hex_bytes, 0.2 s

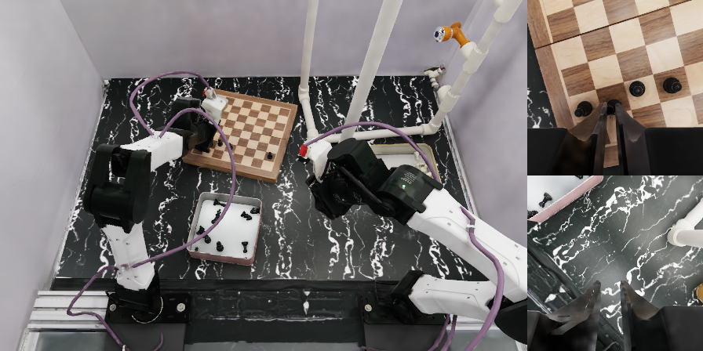R 120 748 373, -48 77 42, 66 0 76, 19. L -165 910 657, 29 69 66, 86 12 -50, 8. Camera 969, -1 86 51, 100 1 0

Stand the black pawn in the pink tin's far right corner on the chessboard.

7FB7F58057FA7FF7FBCC58038047FC800800800FFF
